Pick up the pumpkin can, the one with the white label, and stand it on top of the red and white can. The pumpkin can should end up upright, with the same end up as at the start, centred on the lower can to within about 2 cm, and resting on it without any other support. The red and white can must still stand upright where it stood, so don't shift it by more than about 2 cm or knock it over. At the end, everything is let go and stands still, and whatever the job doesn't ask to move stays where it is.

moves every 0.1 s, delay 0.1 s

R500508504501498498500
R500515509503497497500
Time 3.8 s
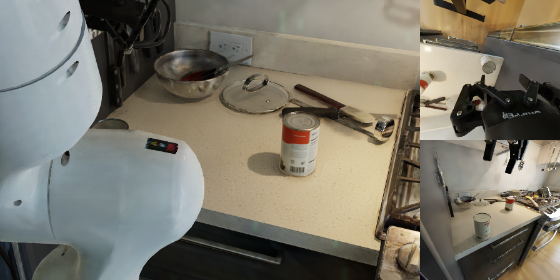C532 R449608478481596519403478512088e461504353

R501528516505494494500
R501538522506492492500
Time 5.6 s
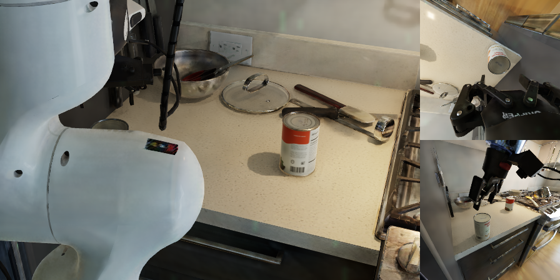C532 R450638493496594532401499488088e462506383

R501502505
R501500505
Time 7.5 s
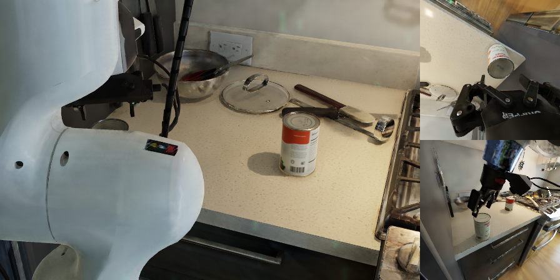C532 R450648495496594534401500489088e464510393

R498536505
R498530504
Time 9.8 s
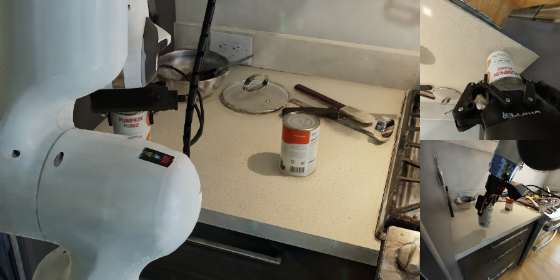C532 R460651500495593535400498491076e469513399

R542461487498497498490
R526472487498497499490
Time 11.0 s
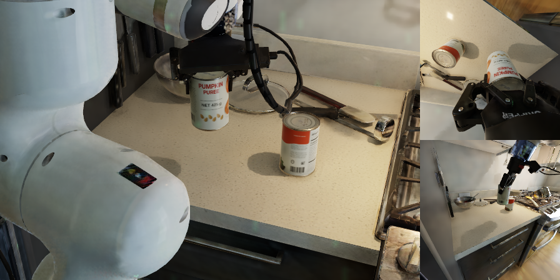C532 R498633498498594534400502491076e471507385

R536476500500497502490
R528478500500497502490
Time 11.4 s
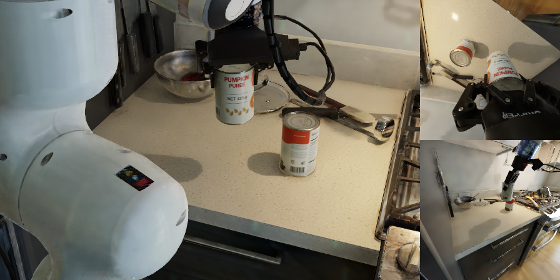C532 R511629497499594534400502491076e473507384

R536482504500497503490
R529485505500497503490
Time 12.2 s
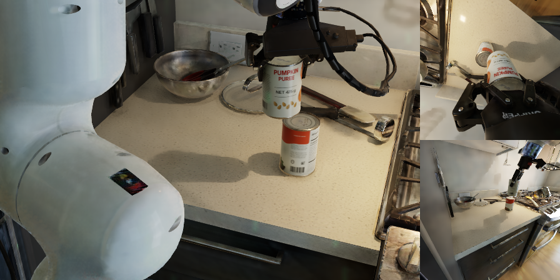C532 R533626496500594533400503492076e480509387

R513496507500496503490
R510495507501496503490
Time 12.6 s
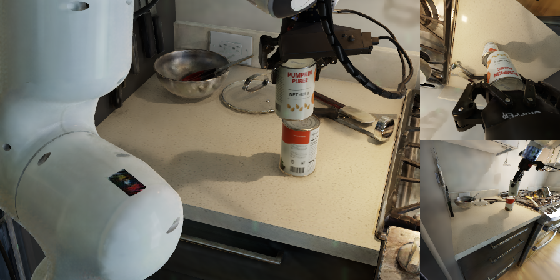C532 R539627497499594533400502492076e483510389

R503495505501497503490
R501496505501497503490
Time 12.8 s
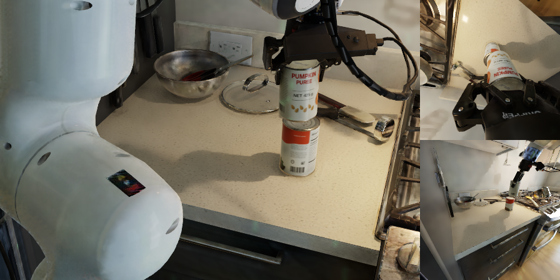C532 R541628497500594533400503492076e484511389

R499498505501497503490
R498497505501497503490
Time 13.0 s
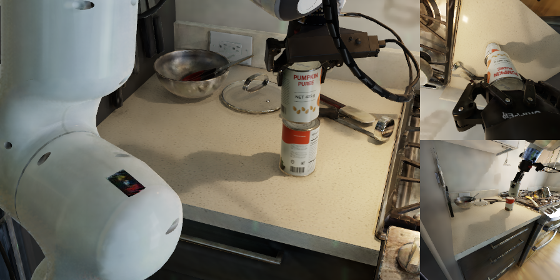C532 R541628497499594533400502492076e484511390

R498495506501497503490
R498492506501497503490
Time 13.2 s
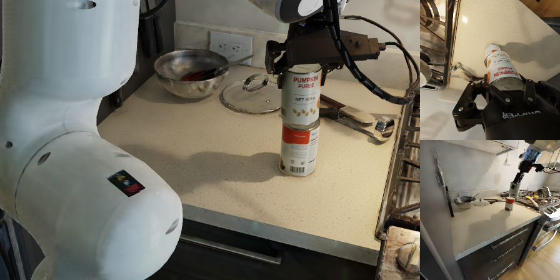C532 R541630497499595533400502492076e485512390

R498490506502497502490
R497489505502497502490
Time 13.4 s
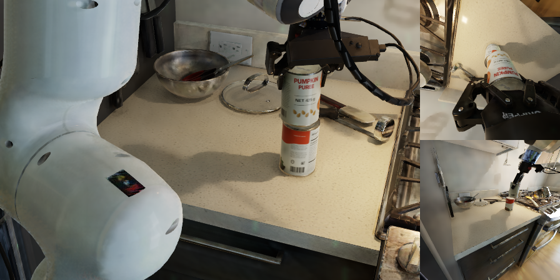C532 R542630497499595532400502492076e485512391

R497489505502497502490
R496491504501497502490
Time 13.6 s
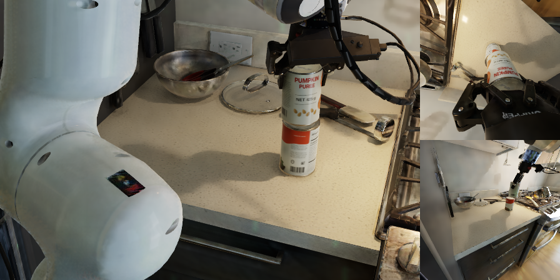C532 R542630497499594533400502491076e486512391

R496493502501498502490
R496495501
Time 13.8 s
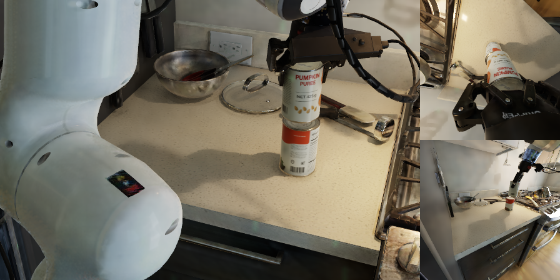C532 R542628498497594534401501490076e486512391

R496497499
R497499498
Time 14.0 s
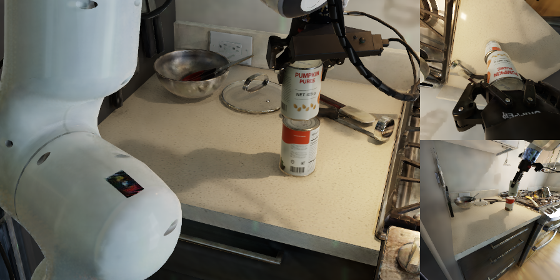C532 R542628499496594534401500489076e486512390

R498499498
R499499498
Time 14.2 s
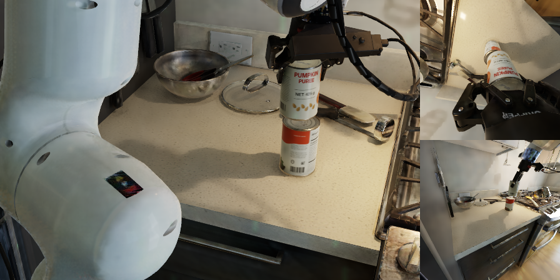C532 R541628499496594534401500489076e486512390

R499499497
R499499497
R499500497
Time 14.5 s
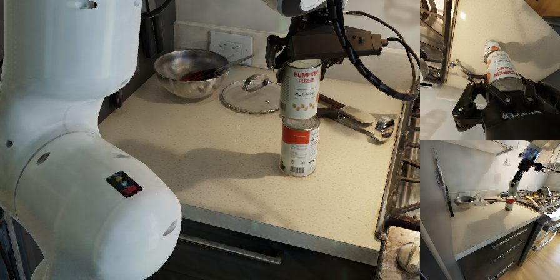C532 R541628499496594534401500489076e486512390

R499500497
R499501498
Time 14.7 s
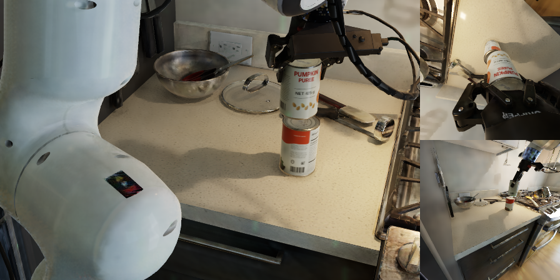C532 R541627499496594534401500489076e486512390

R499501498
hold
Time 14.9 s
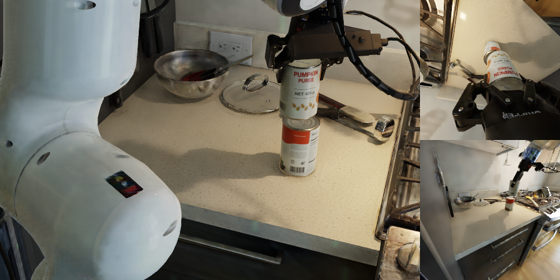C532 R541627498496594534401500489076e485512390

hold
hold
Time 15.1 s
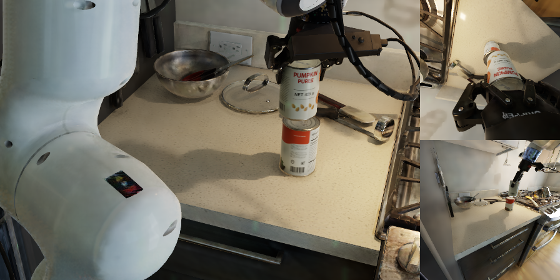C532 R541628498496594534401500489076e485511390

R504501504
R507503507
R510506511
R513509514
R512509515
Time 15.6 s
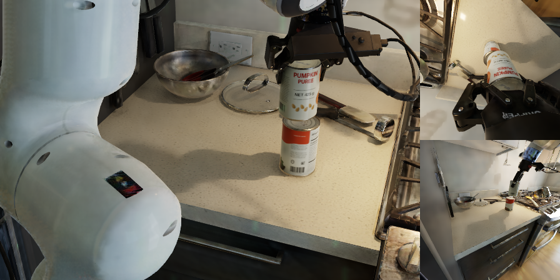C532 R541628498496594534401500489076e485511390

R512512515
R512515514
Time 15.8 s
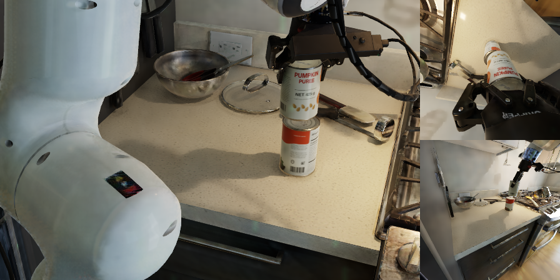C532 R541628499496594534401500489076e486512391

R512514513
R511514512
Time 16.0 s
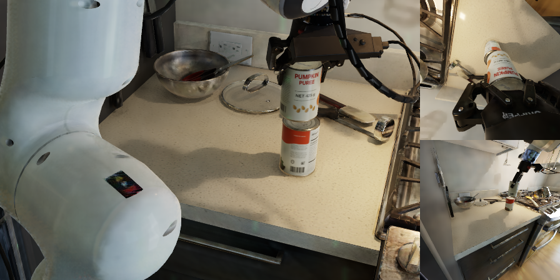C532 R542629499495594534401499489076e487512391

R511515512
R511514511
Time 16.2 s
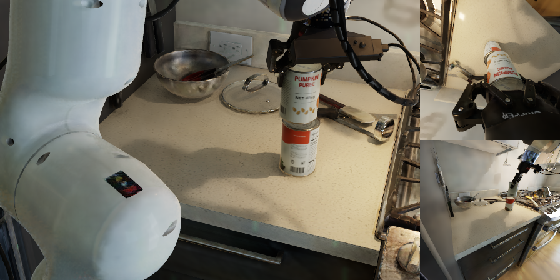C532 R542630499495594533401498489076e487513392

R511514511
R511514511
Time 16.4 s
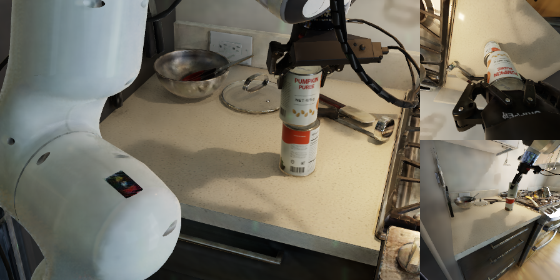C532 R542632499495594533401498489076e488513392

R511512511
R511511512
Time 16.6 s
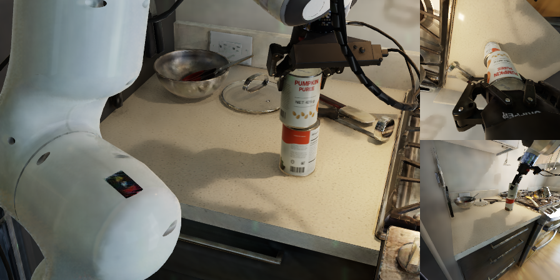C532 R542633499495594533401498489076e488514393

R510509512
R510508512
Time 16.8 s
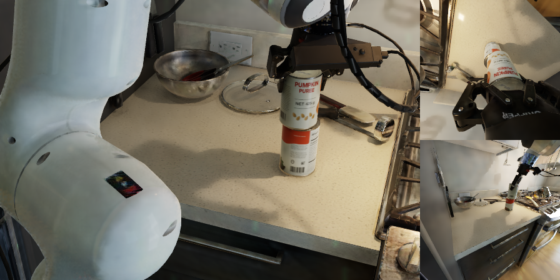C532 R542633499495594533401498489076e489514393

R510507511
R510507511
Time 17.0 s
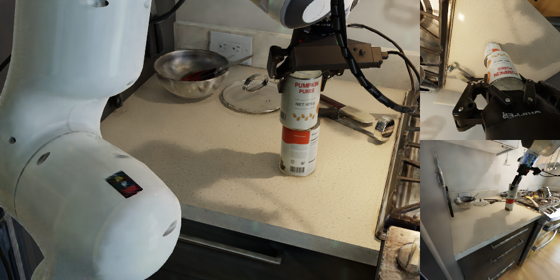C532 R542633499495594533401498490076e489514393

R508506510
R506505507
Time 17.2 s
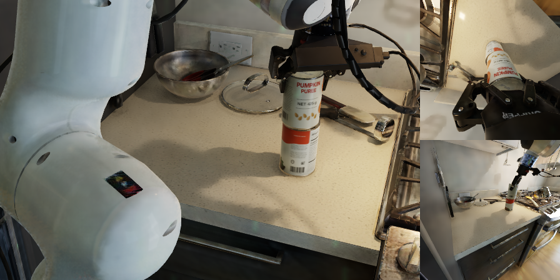C532 R543634500495594534401499489076e489514394

R503503504
R501503501
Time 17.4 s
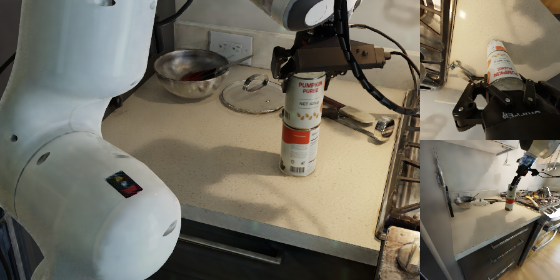C532 R544634502496594535401499489076e490515395

hold
hold
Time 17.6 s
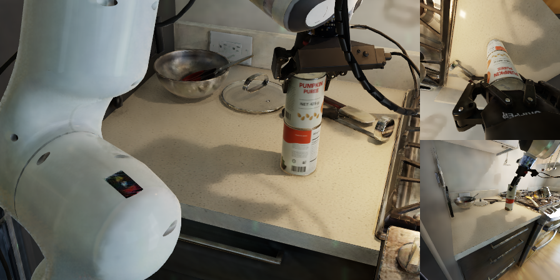C532 R545635503496594535401500489076e491516396

R499500498
R499500498
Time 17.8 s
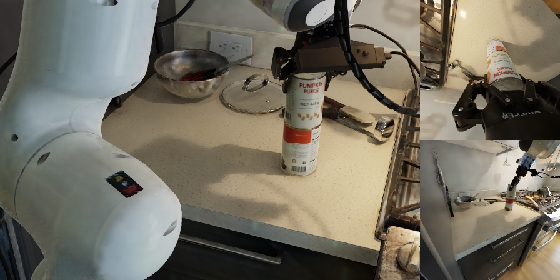C532 R545635503496594534401500489076e491516396

R499500498
R499500498
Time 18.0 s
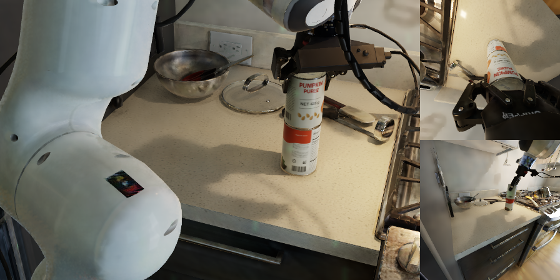C532 R545635503496594534401500488076e491516396

R499500498
R499500498
R499500498
R499500498
R499500498
R499500498
R499500498
R499500498
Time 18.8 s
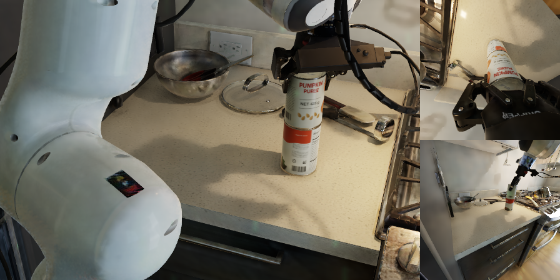C532 R545635503496594534401500489076e491516396

R499500498
R499500498
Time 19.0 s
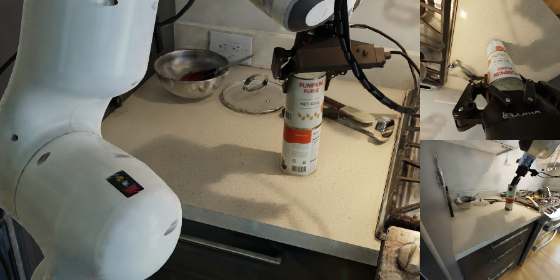C532 R545635503496594534401500489076e491516396

R499500498
R499500498499500500514
R499500498499500500512
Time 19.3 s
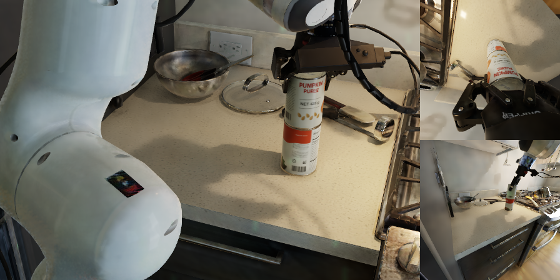C532 R545635503496594534401500489076e491516396

R499500498500500500512
R499501498500499501506
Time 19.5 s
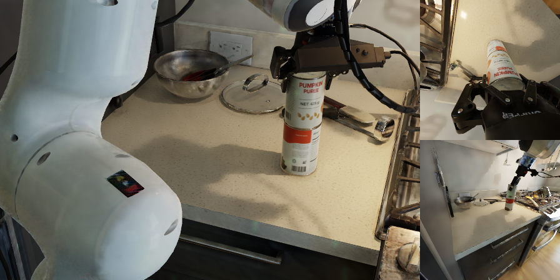C532 R545635503497594534401500489085e491516396

R498501498
R499501499
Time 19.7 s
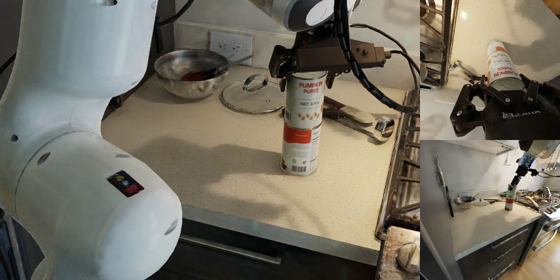C532 R545635502497594534401500489088e491516396

hold
hold
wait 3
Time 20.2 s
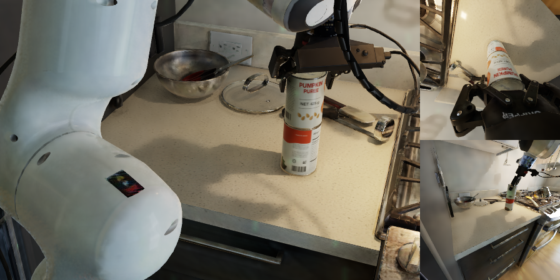C532 R545635502497594534401500489088e491516396

R499493497
R499486495
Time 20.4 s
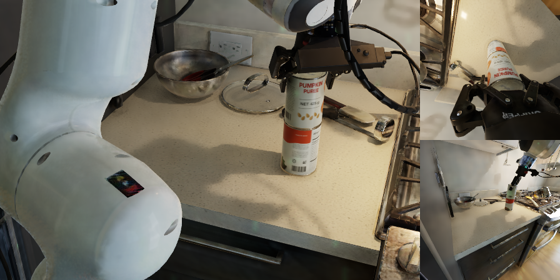C532 R545635502497594534401500489088e491516395

R500470490
R500456485
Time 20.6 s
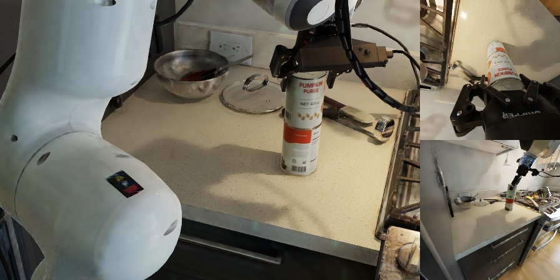C532 R545634501496594534401500489088e490515395

R500448482
R499446479
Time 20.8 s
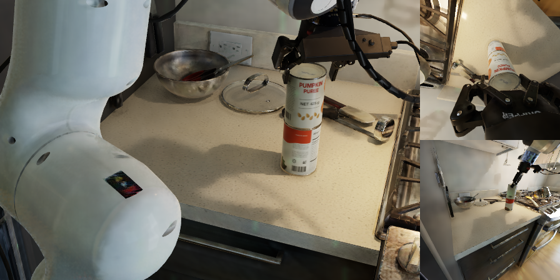C532 R546628500496594534401500488088e488513392

R498457481
R497469484
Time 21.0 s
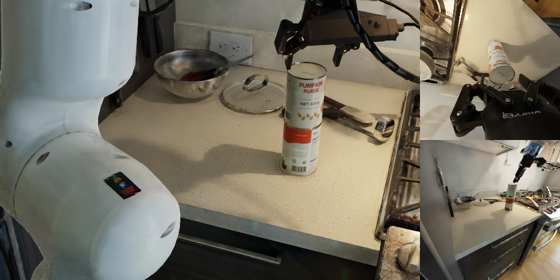C532 R546619498496594534401500488088e485511388

R497485490
R498495494
